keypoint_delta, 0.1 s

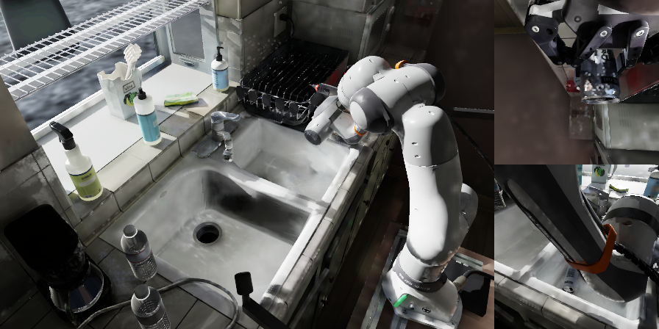R 412 791 1266, 58 -1 82, -81 1 58, 55. Camera 907, -1 68 73, 100 2 0

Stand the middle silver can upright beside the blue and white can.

R504504500495506503501506497
